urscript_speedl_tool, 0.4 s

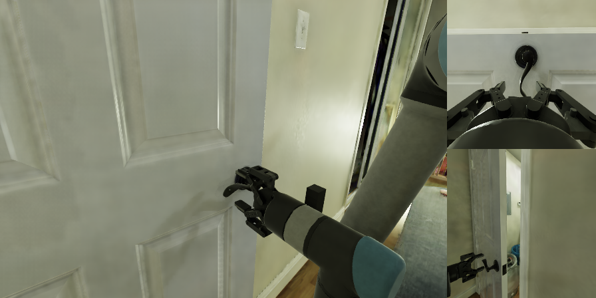R 40 248 460, -58 -1 81, -1 100 0, 72. Camera 351, 0 32 95, 100 0 0

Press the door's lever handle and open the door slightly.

speedl(in_tool([-0.001, -0.001, -0.136, -0.01, 0.00, -0.01]), a=5)
rq_move(0)
